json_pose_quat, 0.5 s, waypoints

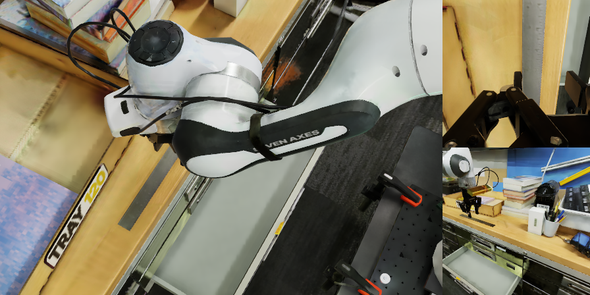R 587 163 386, 2 2 -100, -100 -1 -2, 49. Camera 316 446 1300, 20 -34 -92, -86 -51 0
{"arm": {"position": [0.587, 0.163, 0.386], "rotation": [0.013, -0.712, 0.703, -0.002], "gripper": 0.049}}

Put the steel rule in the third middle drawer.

{"arm": {"position": [0.599, 0.162, 0.346], "rotation": [0.001, -0.714, 0.700, -0.003], "gripper": 0.048}}
